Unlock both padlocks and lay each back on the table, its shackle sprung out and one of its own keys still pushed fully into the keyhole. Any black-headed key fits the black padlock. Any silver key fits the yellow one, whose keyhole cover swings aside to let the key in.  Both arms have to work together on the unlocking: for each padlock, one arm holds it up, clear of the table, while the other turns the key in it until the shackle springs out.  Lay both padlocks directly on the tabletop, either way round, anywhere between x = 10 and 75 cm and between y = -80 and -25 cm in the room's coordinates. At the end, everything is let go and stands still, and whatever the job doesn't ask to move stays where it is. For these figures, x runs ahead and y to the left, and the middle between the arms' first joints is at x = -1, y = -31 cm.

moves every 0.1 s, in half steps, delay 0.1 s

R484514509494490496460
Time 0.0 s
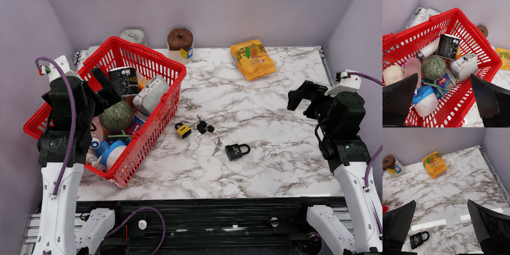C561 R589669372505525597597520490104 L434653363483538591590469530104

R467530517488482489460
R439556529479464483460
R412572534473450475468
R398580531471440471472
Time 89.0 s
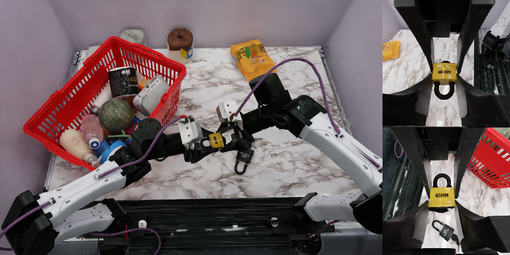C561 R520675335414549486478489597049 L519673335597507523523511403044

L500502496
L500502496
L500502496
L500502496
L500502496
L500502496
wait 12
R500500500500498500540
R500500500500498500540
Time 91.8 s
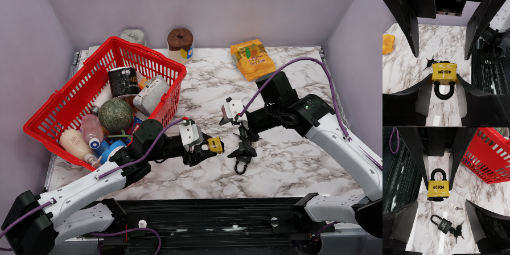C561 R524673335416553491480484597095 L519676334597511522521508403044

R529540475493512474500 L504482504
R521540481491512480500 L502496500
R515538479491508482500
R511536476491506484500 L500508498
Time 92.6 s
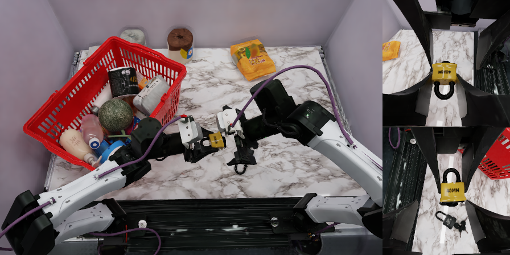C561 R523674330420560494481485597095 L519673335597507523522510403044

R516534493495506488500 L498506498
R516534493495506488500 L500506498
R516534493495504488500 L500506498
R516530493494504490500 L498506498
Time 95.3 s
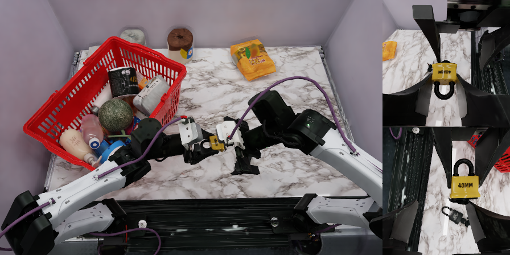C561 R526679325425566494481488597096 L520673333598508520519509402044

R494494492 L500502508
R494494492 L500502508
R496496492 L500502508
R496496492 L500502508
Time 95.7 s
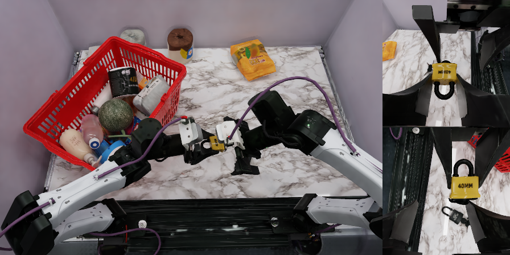C561 R526679325425566494482488598096 L520673333598508520519509402044

R496496494 L498502508
R496496494 L498502508
R496496494 L498504506
R498498494 L498504506
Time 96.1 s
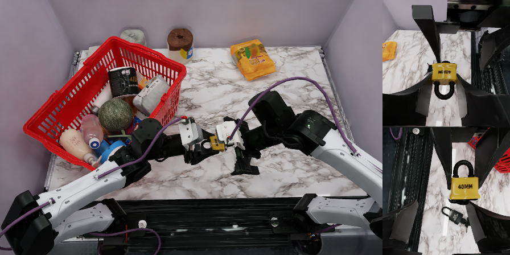C561 R526679325425566494481487597096 L520673333598508520520510402044

R498498494 L498504506
R498498494 L498504506
R498498494 L498504506
R498498494 L498504506
R498498494 L498504506
R498498494 L498504506
R498498494 L498504506
R508498496498488500500 L498504504
R518500499498478500500 L498504504
R518498499498478500500 L498504504
R522500499498476496500 L498504504
R524500501500476494500 L500504504
R526500501500476494500 L500504502
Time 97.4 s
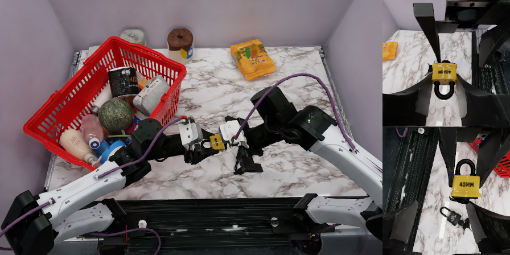C561 R527679325424564488473487595097 L520673333597507521520510403044

R528502499500476494500 L500504502
R528502499500474492500 L500504500
R530504497500474492500 L500504498
R526504497498478492500 L500504498
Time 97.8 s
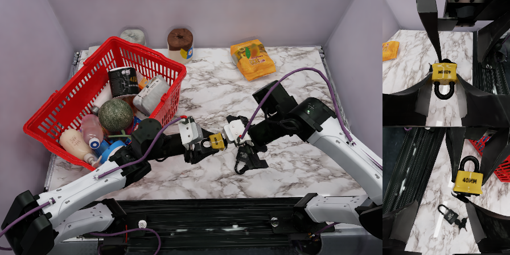C561 R530678326426565481463486592097 L520673334597507523522510403044

R522506495498486494500 L502502494
R516506497498492494500 L503498488
R515508513502498490500 L507492476502512498490
R515512523507502488500 L511488468502516496490
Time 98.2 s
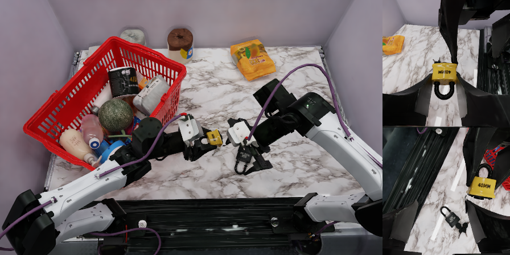C561 R531677323427562471455488588097 L518675338595510529528509404044

R515512527509504488500 L509488472502516496490
R513514525509504488500 L507488474502514496490
R511514525508506490500 L507488476502512496490
R511512523508506490500 L505488482502510496490
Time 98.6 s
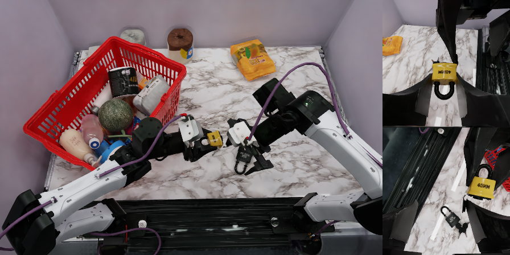C561 R532677323429564470453489588097 L519675336596510526525509404044

R507508516506506492500 L505490488502506498490
R505504512504504494500 L502492496
R502502506 L500494500
L500494502
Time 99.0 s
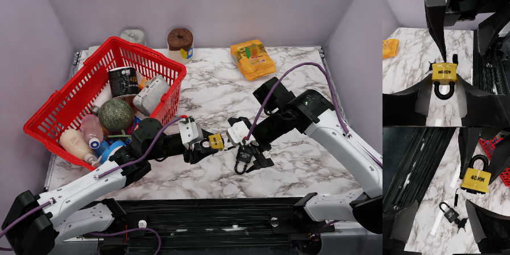C561 R533678325430567473455488588097 L519674335597509523522509403044

L500494502
L500496502
L500496504
L500496504
L500496504
L500496504
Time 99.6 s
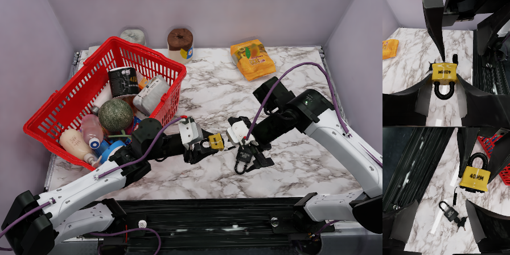C561 R533679326431567474455488588097 L519674334597509523522509403044

L500496504
L500496504
L500496502
L500496502
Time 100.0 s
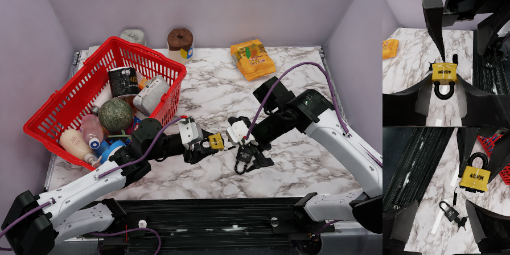C561 R533679326431567474455488589097 L519674334597509523522509403044

L500496502
L500496502
L500496502
L500494502
R502500494500494502500 L500496502
R505502488500492500500
R505502480500490500500
R507504472500488500500
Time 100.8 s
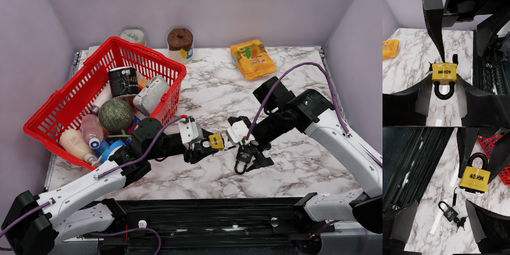C561 R533678326431567474455487588097 L519673334597509523522510403044

R508504466498494500500
R508506458498500500500
R506504452496508502500
R504502460498516502500
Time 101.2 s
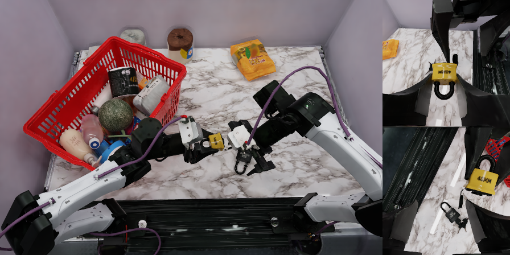C561 R534679321431567472453488587097 L519673334597509523522510403044

R499500472498520502500
R499504486498518500500
R496506492498518498500
R496510494498520498500
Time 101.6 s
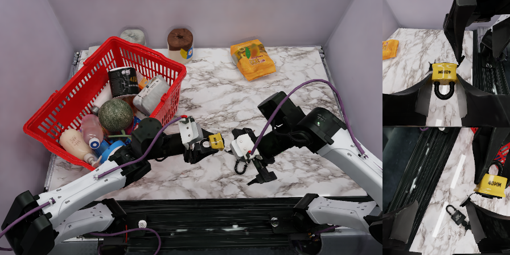C561 R533678316428565476459487590097 L519673334597509522521510403044

R494510490500520498500
R496508490500522498500
R496506496500518498500
R498506504500514498500
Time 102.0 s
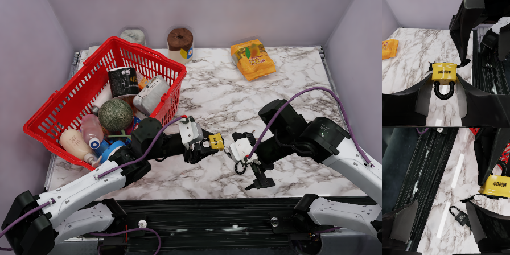C561 R532679313426564482466488593097 L519674334597509522521509403044

R498506508500510498500
R500508510502506496500
R500506508504504496500
R500506508504504496500
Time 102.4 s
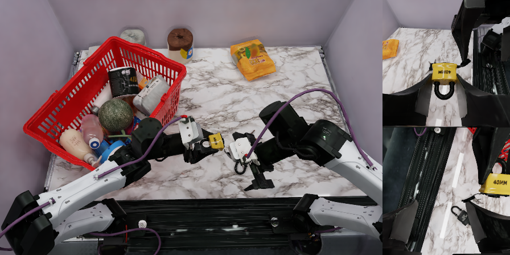C561 R532679313425564483469489594097 L519674334597509523522509403044

R500506508
R500506506
R500504504
hold
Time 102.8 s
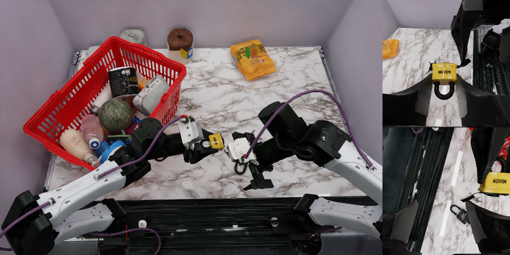C561 R532680314426566485470488595097 L519674335597509523522509403044

hold
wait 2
R518484503 L502522506500498506490
R536470508 L499544514497494514490
R547458526492512496500 L511582523499488524490
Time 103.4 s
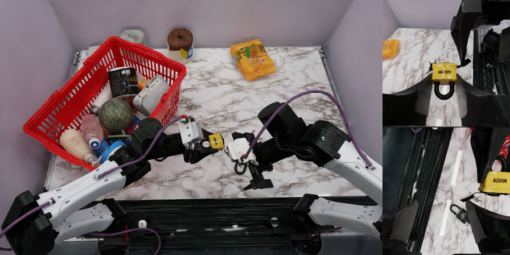C561 R533680315427566486471488595097 L519674335597509523522510403044

R550450542484522491500 L521616527501482532490
R528470553473538485500 L545620514511480527490
R511498559461548478500 L560608497523482517490
R497516562457560476500 L563578481532482503490
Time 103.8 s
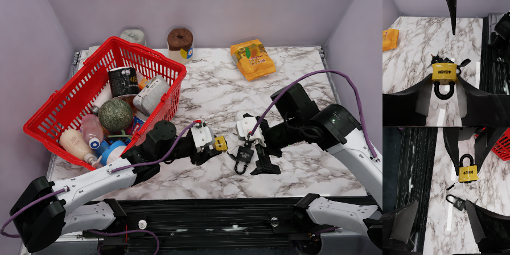C561 R538674324428569494486494599097 L524687337594520529526515405044

R493520574457572476500 L561546475537480490490
R490520582461580476460 L545516474537478480490
R486518589467584478460 L533498473533478475490
R482520589469586481460 L515490483525478477490
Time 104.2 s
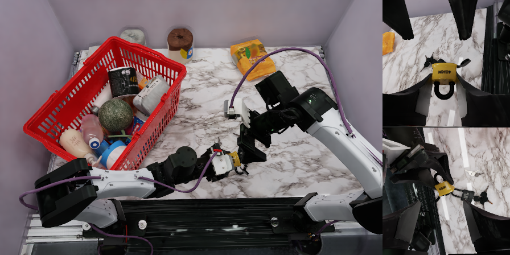C561 R535680335439579499521517596058 L536698329593515534529530409044

R480524587469586481475 L504486490519480479490
R480528581469588481479 L494490502513484485490
R480532577467588480490 L488500505506488492490
R481538567467588478500 L486508503502492498490
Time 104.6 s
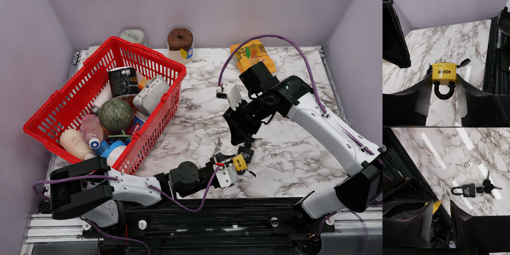C561 R532686344449586506554527580034 L538695327591504540537534413044

R481544561467586476500 L488514499
R482550551467586472500 L488520497
R484554545467586470500 L490520496
R486560533469584467500 L492520494
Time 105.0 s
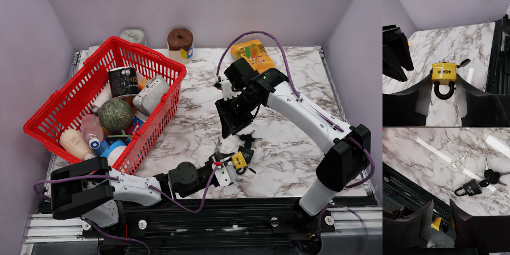C561 R528695353464593508584529547034 L537694328590502543540534415044

R491566524468582462500 L496514496
R495572520472582459500 L498506496
R499580518474582457500
R505586514480574459500
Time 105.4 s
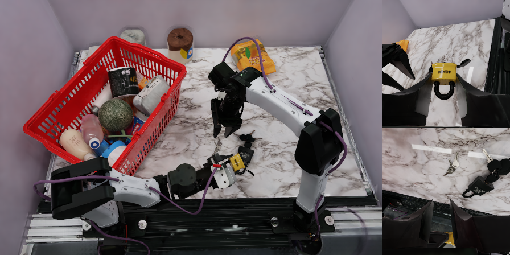C561 R524709358484599502599516504034 L536696328590503543539534415044

R508588510486564463500
R512572509491544474500
R512558505497528482500
R512534503501514488500
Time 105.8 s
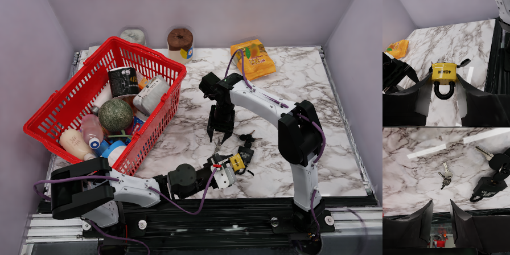C561 R523720360497600497598503480034 L536696328590503543539534415044

R514520499500508490500
R512510501500504492500
R514508497498502492500
R516508495496500490500
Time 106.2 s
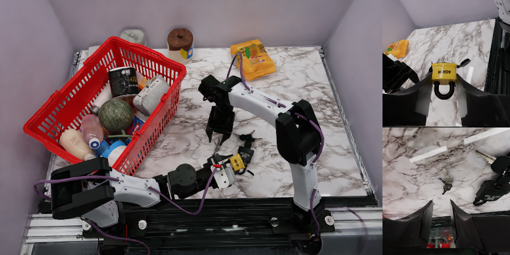C561 R523723360497600499597503476034 L536696328590503543539534415044

R518508493496500490500
R516508493496500492500
R514506493496500494500
R510504492496500494500
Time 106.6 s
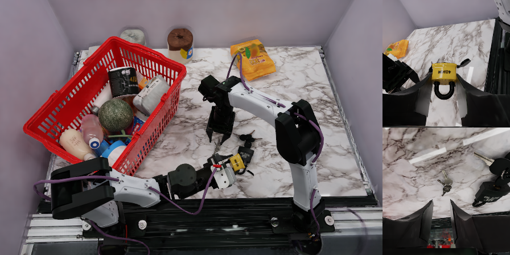C561 R524723361499600500597501476034 L536696328590503543539535415044

R508502494
R504500496
hold
R498496502
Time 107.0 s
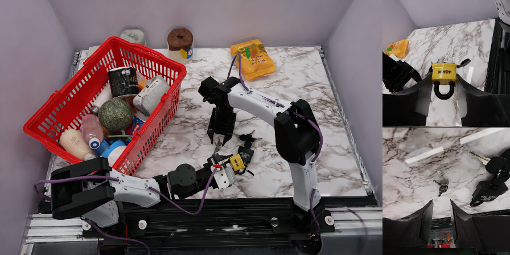C561 R525724360502600498597498476034 L536696328590503543539535415044

R496496504
R496496504
R496496504
R496496504
R496496504
R496496504
R496496504
R496496504
hold
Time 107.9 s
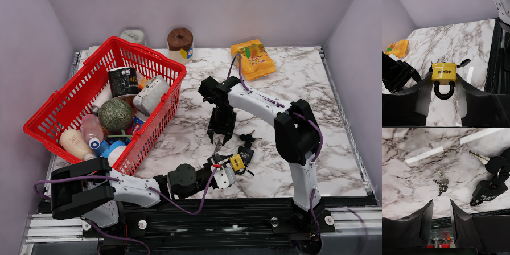C561 R525724360501600498597498476034 L536696328590503543539535415044

hold
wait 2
R500516494
R498526490500502500500
R501528488
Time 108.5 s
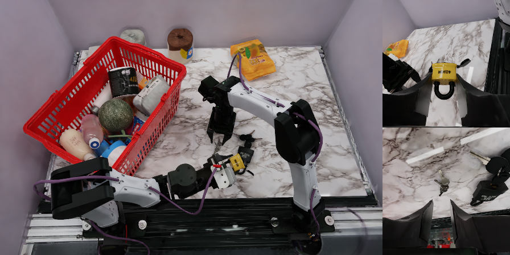C561 R525724360501600498597498476034 L536696328590503543539535415044

R503534486
R500532490
R500530492
R500528492500502502500
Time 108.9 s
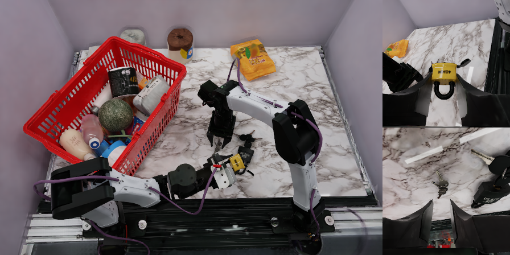C561 R525727358502600497597497475034 L536696328590504543539535415044

R500524494
R500522496
R500526496
R500526494
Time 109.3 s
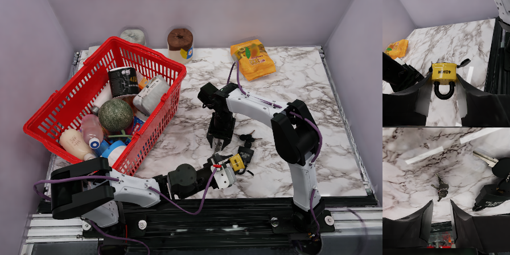C561 R525729358502600498597498474034 L536696328590504543539535415044

R502522494
R500518494
R502514494
R502514494
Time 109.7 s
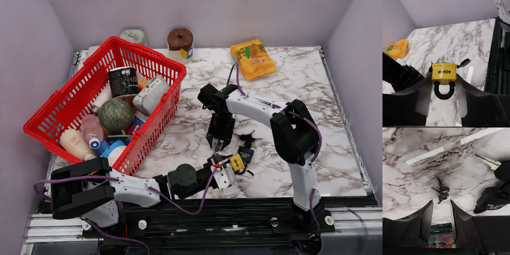C561 R524731358501600498597498474034 L536696328590504543539535415044

R502514492
R502510494
R500506496
hold
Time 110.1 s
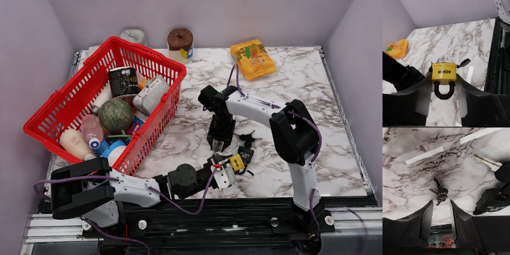C561 R525732357502600498597498474034 L536696328590504543539535415044

hold
hold
hold
hold
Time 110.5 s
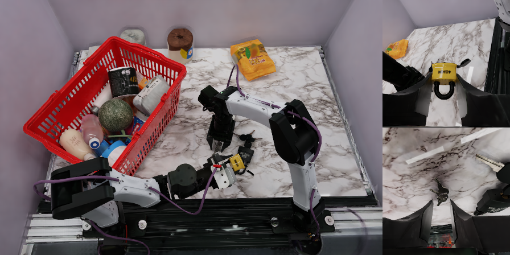C561 R525732357501600497597498474034 L536696328590504543539535415044

R500506498500504500500
R498512498500506500500
R498512498500506500500
R496508502
R496508504
R496508502
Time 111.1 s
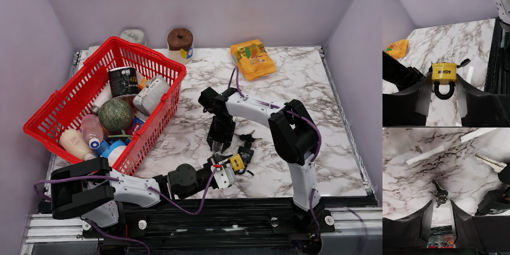C561 R525734357501600497596498472034 L536696328590504543539535415044

R496512502
R496512502
R496512502
R496512502
R496512502
R496512502
R496512502
R496512502
R496512502
R498502504
R498494506
R498490510
R499486512
R499490512
R498494510
R496498510
R496502510
R498504510
R498506510
R498506508
R498506508
R498506508
R498506510
R498506510
R498506508
R498506508
R496506508
R496498508
R496490508
R495486512
R495484518
R495484518
R499488512
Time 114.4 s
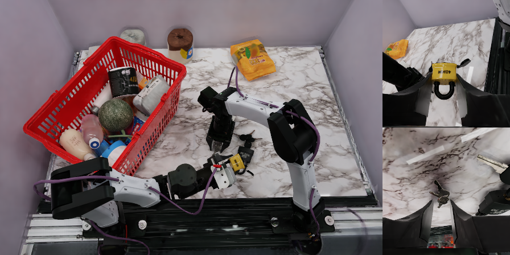C561 R524734358501600497596498472033 L536696328590504543539535415044

R502490506
R504496504
R504500504
R504504504
R504506504
R504506504
R504506504
R504506504
R504506504
R504506504
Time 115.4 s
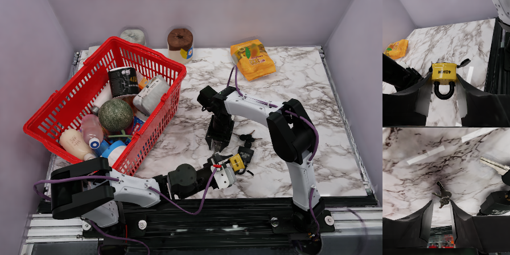C561 R524734358501600497596498472033 L536696328590504543539535415044

R504506504
R504506504
R504506504
R504504504502500498467
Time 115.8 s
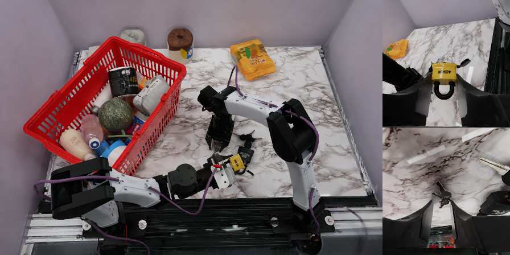C561 R524734358500600496596498472033 L536696328590504543539535415044

R504504504502500498467
R508504502502500496478
R510506500502500496483
R510504500502500496483
